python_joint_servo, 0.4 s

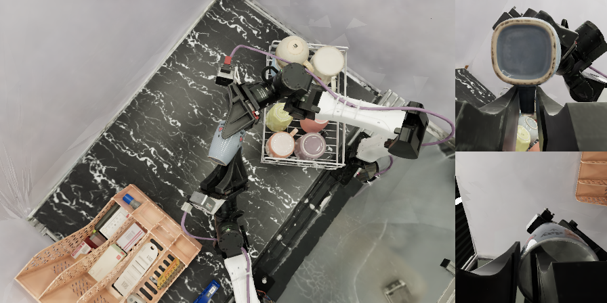R joints 17 92 76 30 -50 103, 366 -29 403, 36 92 14, 1 14 -99, 12. L joints -36 86 47 65 11 -46, 327 -11 348, 59 -68 43, -76 -29 58, 13. Camera 278 68 1057, 9 -10 -99, -78 -62 0
right.servo_j([0.293, 1.610, 1.319, 0.519, -0.875, 1.800])
right.gripper.move(0.012)
left.servo_j([-0.629, 1.496, 0.820, 1.130, 0.195, -0.795])
left.gripper.move(0.013)

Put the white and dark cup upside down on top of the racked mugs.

right.servo_j([0.215, 1.614, 1.301, 0.567, -0.989, 1.829])
right.gripper.move(0.032)
left.servo_j([-0.630, 1.495, 0.818, 1.131, 0.195, -0.794])
left.gripper.move(0.000)
